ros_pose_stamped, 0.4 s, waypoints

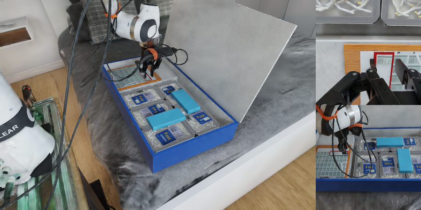R 483 422 110, -13 7 -99, -99 -5 13, 36. Camera 216 -453 682, 24 72 -65, 91 -40 -11
pose: {position: {x: 0.4826, y: 0.4216, z: 0.1098}, orientation: {x: 0.720, y: -0.690, z: -0.072, w: 0.023}}
gripper: {position: 0.0363}

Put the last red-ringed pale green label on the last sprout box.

pose: {position: {x: 0.4802, y: 0.4212, z: 0.1119}, orientation: {x: 0.717, y: -0.693, z: -0.064, w: 0.027}}
gripper: {position: 0.0360}
